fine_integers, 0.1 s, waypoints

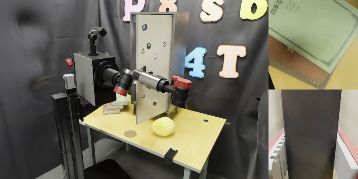R 279 -187 517, 5 100 7, 100 -5 -1, 29. L 400 407 303, 33 1 -95, 2 -100 0, 70. Camera -550 -1216 902, 55 76 -34, 81 -59 0
27876,-18703,51653,-11947,-11327,-12728,2949,40041,40703,30296,-30968,-365,-5199,7000

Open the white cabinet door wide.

28098,-20100,51653,-11921,-11347,-12700,1844,40056,40700,30335,-30984,-362,-5163,7000
